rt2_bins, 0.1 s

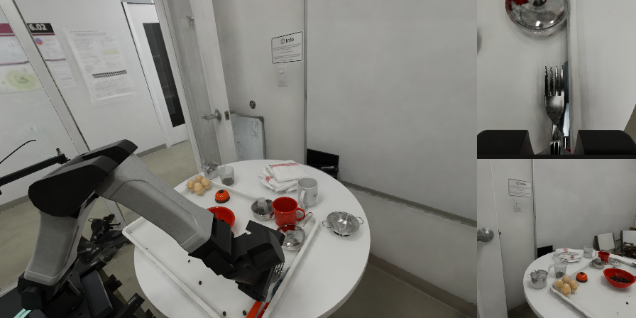R 342 -287 41, 53 2 -85, 10 -99 5, 10. Camera 135 -518 575, 59 68 -44, 69 -70 -15

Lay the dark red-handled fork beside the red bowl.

0 128 128 127 128 128 128 255
